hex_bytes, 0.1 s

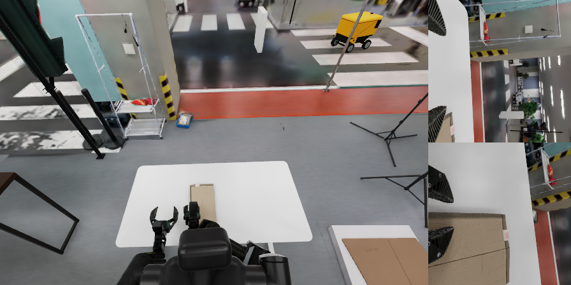R -185 1186 543, -18 57 80, 98 17 10, 36. L -322 1094 514, -5 11 99, 100 6 4, 93. Camera 1241, -2 73 68, 100 3 0

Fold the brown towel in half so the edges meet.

8B28257568008008005AC800800800800800800000
